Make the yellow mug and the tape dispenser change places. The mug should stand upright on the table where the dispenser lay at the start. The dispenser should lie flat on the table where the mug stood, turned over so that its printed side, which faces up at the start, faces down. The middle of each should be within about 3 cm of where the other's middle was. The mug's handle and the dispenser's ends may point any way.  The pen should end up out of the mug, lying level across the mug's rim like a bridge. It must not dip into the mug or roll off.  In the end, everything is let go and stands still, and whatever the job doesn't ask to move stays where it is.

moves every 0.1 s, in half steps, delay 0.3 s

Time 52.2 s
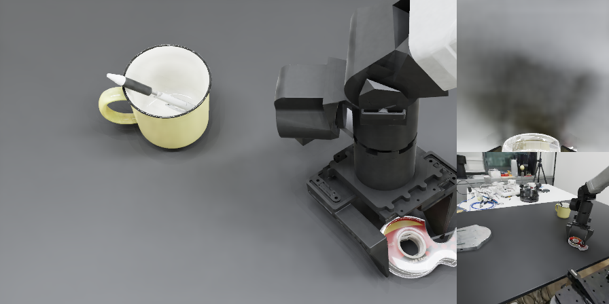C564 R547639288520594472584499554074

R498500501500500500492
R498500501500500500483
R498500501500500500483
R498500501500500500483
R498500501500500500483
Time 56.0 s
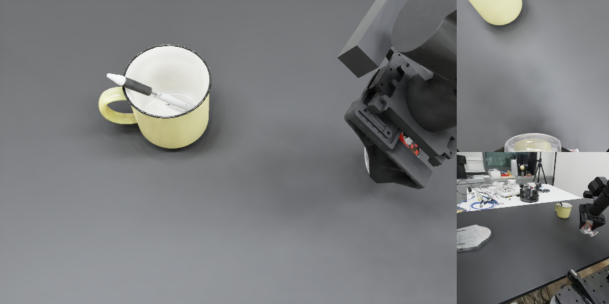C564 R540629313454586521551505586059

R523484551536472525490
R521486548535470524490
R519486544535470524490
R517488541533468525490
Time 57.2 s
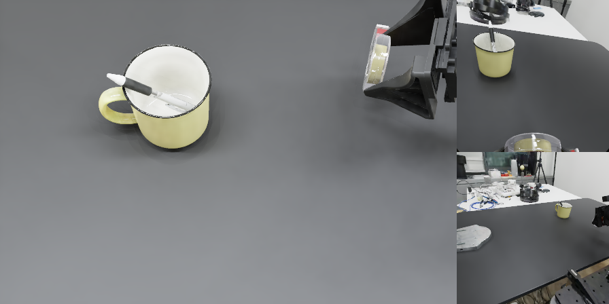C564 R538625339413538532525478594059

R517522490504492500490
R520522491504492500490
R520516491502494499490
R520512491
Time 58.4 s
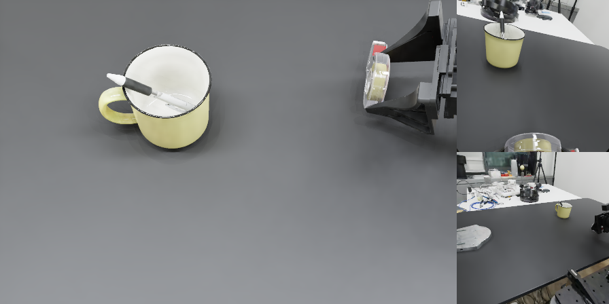C564 R540633337411536527519475595059

R497488502
R497488502
R498494501
hold
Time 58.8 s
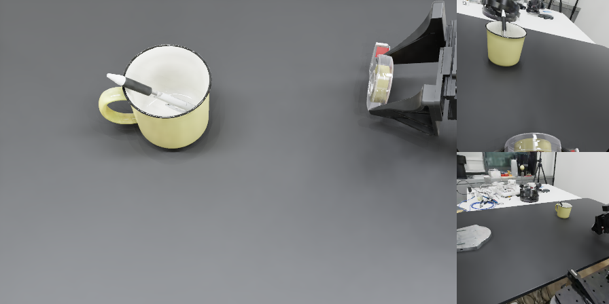C564 R541632337411536527518475595059

hold
hold
R500506500
R500512500
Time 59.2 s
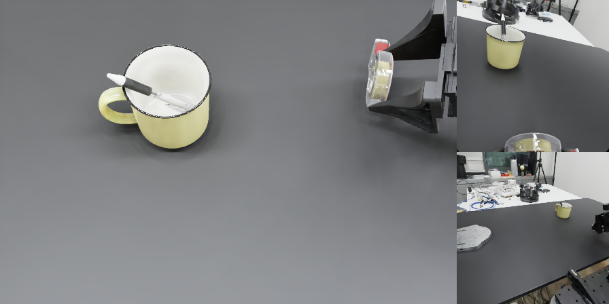C564 R541631337410535527519475595059

R502518499
R503528498
R507536496496500493490
R507534496496502493490
R505528497497502495490
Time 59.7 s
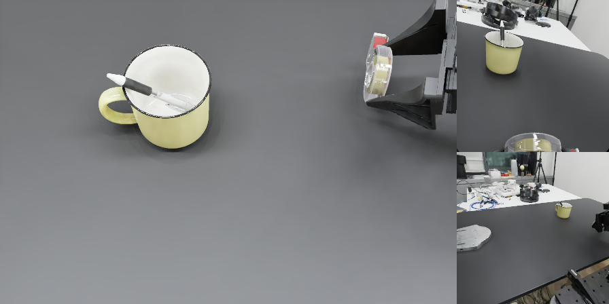C564 R540630338409531527519474595059

R505526497497500495490
R507528496496500493516
R505526497496502493516
R503520498497502495512
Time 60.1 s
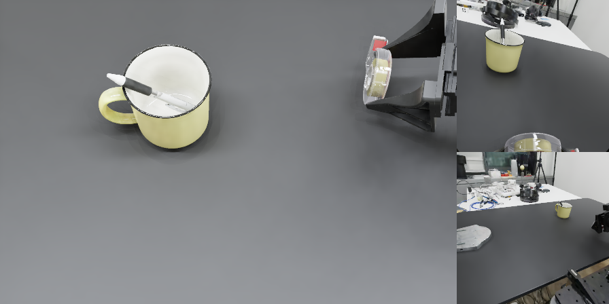C564 R540631338409532527519474595059

R502512499
R500508500
hold
hold
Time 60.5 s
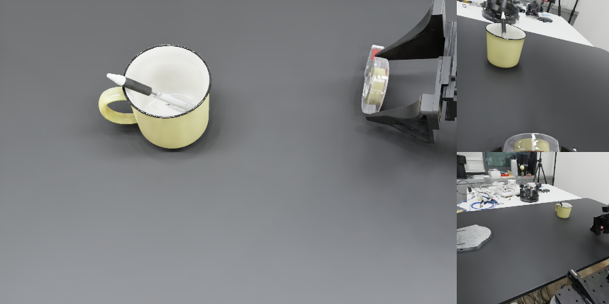C564 R541633337410534527519475595075

hold
R504494500
R510488497
R515484494
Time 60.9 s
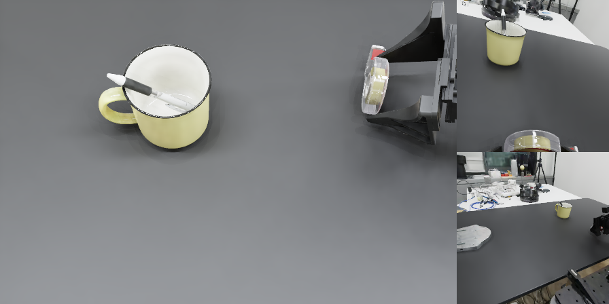C564 R541634337410535527519475595074

R520478491
R521466492503500505500
R521460492504500507500
R524448493506500510500
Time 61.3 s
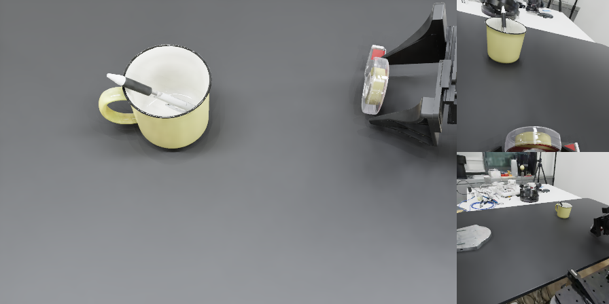C564 R542635337411536527519475595074

R525436495508502514500
R519416496510502517500
R512404497512502521500
R487404486504496511492
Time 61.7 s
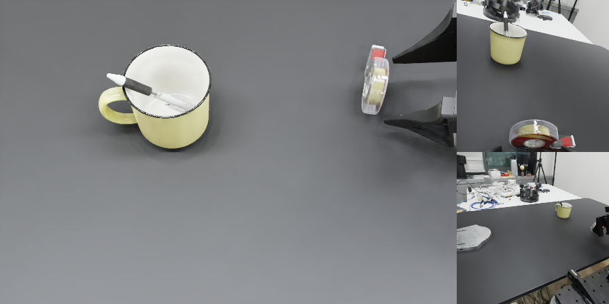C564 R546631335410535528519474595074

R468418472497492499492
R440420465494486494483
R413408465495484499483
R417416469495486499484
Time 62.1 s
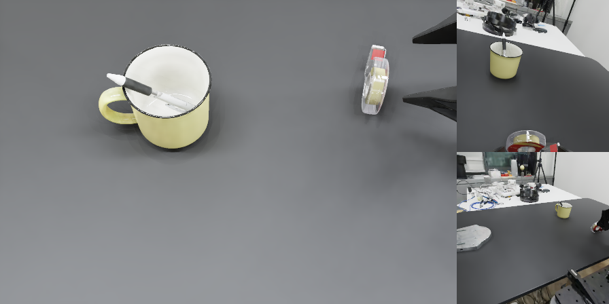C564 R547620334410532528520474594066

R419428468491488496500
R418436467489488493500
R419438468490488494500
R412454472490488494500
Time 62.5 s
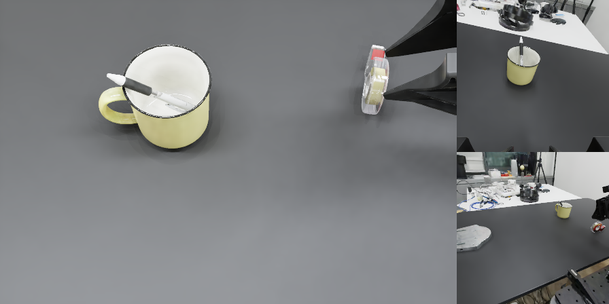C564 R537613328412544518509478597040

R412476472487488489500
R411486471486488487500
R408482470487486489500
R405478468486486492500
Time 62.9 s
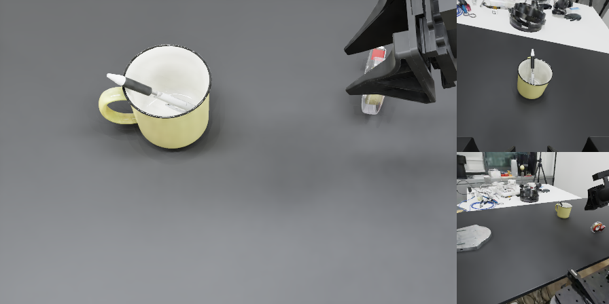C564 R525607324416553510501483599040

R407478468487486494500
R433482472489488497500
R444484472490490499500
R451486475489490497500
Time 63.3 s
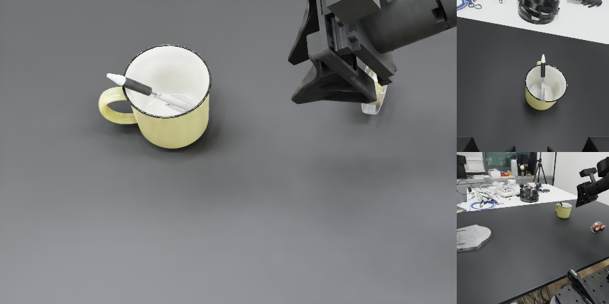C564 R512607321422562502495490599040

R448488475489490497500
R455488475490490499500
R463488476493492500500
R468488477493492500500
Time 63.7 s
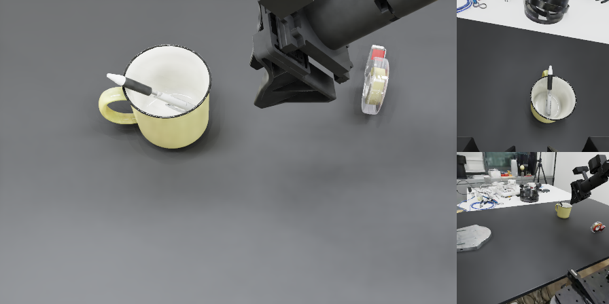C564 R503607320425566497491494599040

R468488477494492501500
R469490479494492501500
R472492479493494500500
R474492478493494500500
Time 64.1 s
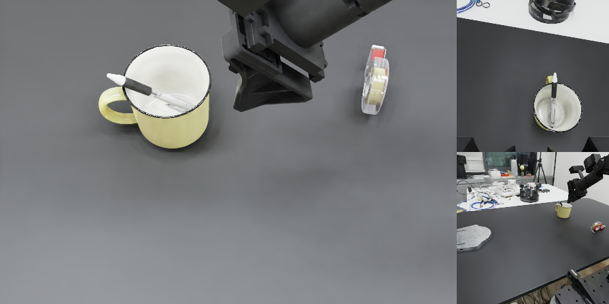C564 R499606319427568494489496599040

R479492480494494501500
R484490481495494503500
R489490481495494503500
R490492483495496503500
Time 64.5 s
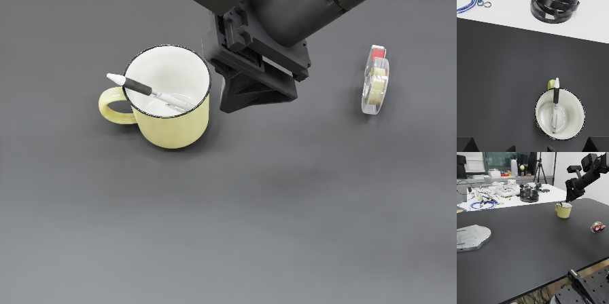C564 R496606318429570493488498599040

R490492483495496503500
R490492483495496503500
R491494484497496502500
R494496490
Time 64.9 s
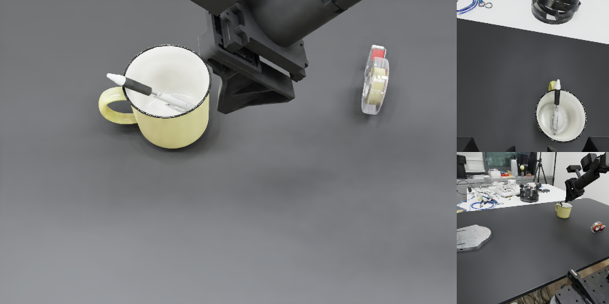C564 R495606318429569492487498599040

R497500495
hold
hold
hold
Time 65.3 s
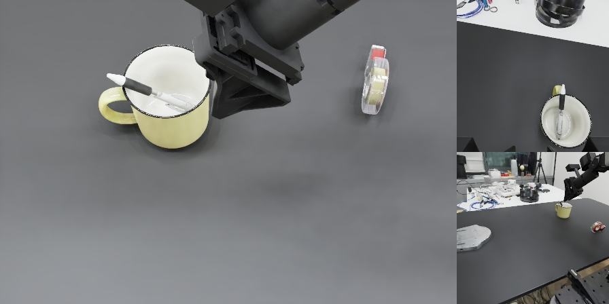C564 R494605316428568490486500599040

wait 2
R490514506500494500500
R479528508500486500500
R468538512500486500500
R462542515502488499500
R454536520503492501500
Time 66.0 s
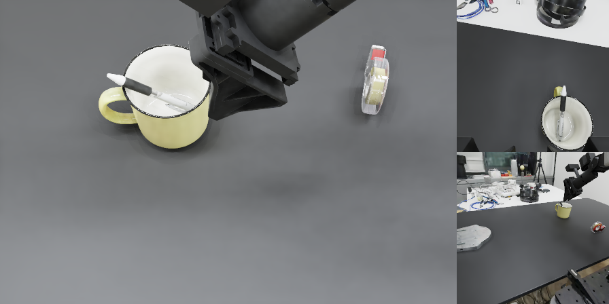C564 R493606315428568488484501599040

R451528524504496502500
R466514522
R483518519
R493524516
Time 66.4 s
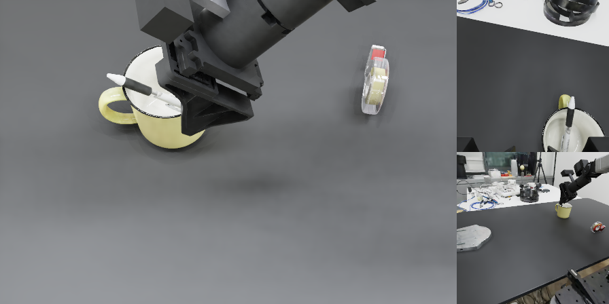C564 R485613315430569484479502598040

R493532516
R495534515
R497534515
R499522514
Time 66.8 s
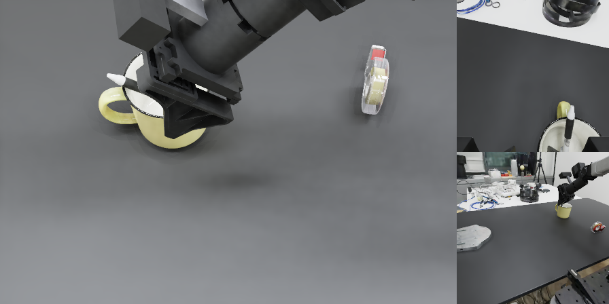C564 R482617316429569483479502598040

R501520513
R499520514
R499524514
R502530515
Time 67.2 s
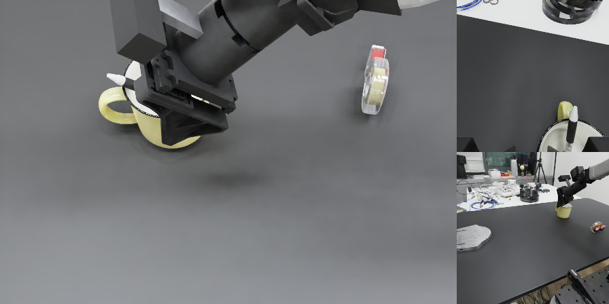C564 R481620316429569483479502598040

R502528515
R504520514
R505514513
R504510514
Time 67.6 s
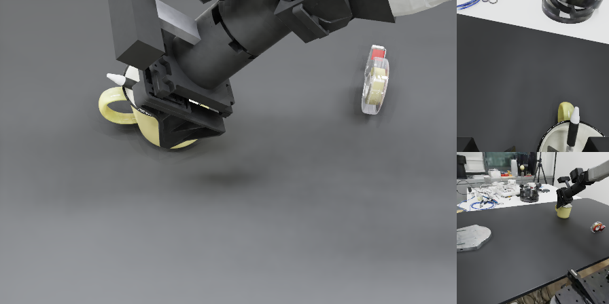C564 R480623317429568484479502598040

R505510513
R507512512
R509512511
R510514506
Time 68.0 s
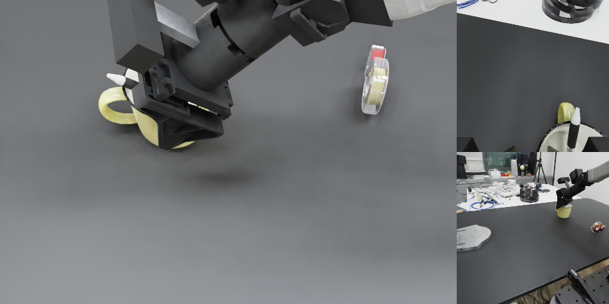C564 R480623317428568484479501598040

R510514501
R505510497
R502504496
hold
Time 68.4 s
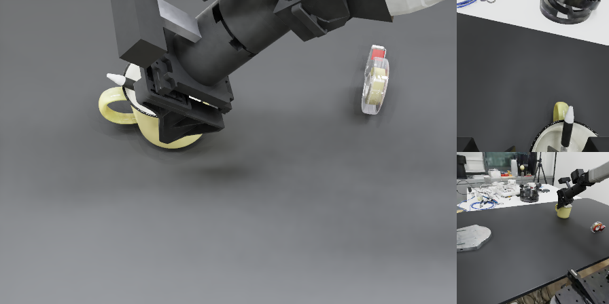C564 R480623319428568484479500598040

hold
R501502497500500500460
R501502497500500500460
R501502497500500500476
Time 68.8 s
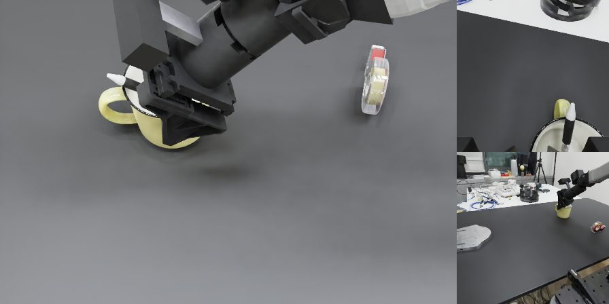C564 R480624319429568484479500598040

hold
hold
hold
hold
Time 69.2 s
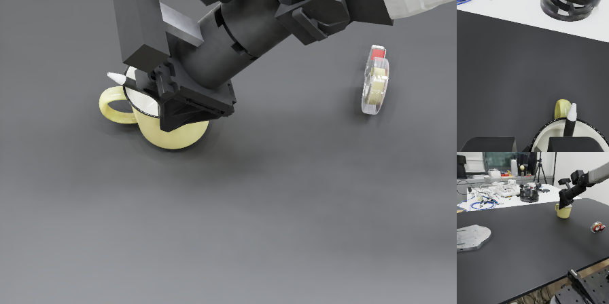C564 R480625319429568484478500598005

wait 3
R501482495501500502496
R500464488500498504496
R500452477500506504496
R500442465500512504496
R499442443500526504496
R493442425500540507496
R491442413497548506496
R491442408495554507496
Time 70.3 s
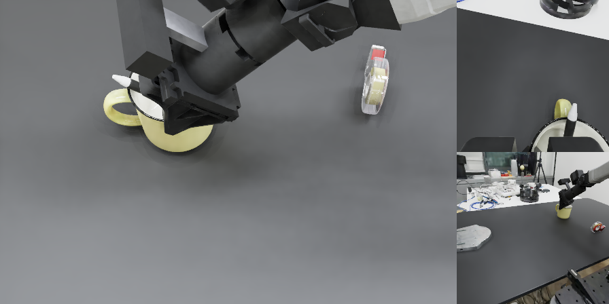C564 R482625317429569487482499598005

R490442415496558509497
R492442423494562510497
R494442430495564512497
R492442431495564512497
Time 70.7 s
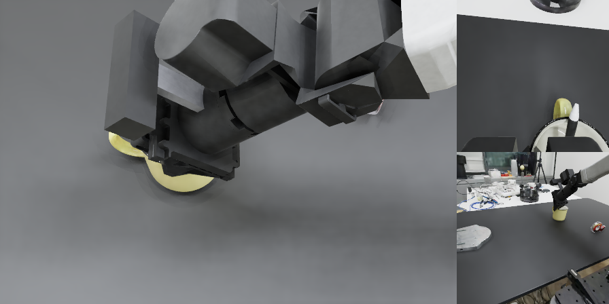C564 R482624304430571503501497600004

R485442451496548514497
R472446452497542518497
R464450463498540520498
R465454476499536519498
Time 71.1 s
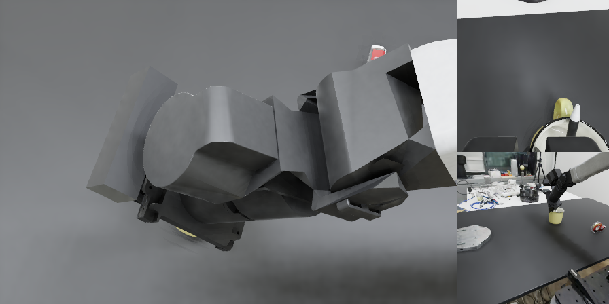C564 R486624291436573522527495596003

R467460475500528521498
R469468474499520519498
R470474473498514517498
R472476472496510514498
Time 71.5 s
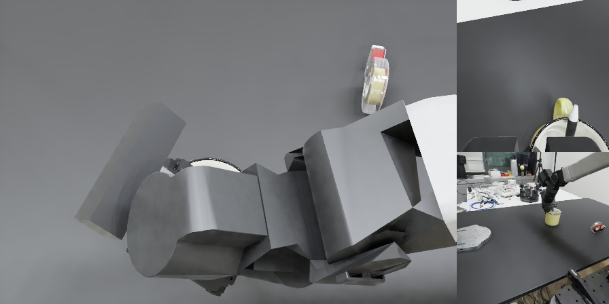C564 R486624286440573532541495591003

R473482474495508512497
R475488473495506512497
R477490472495504512497
R477496472494502510497
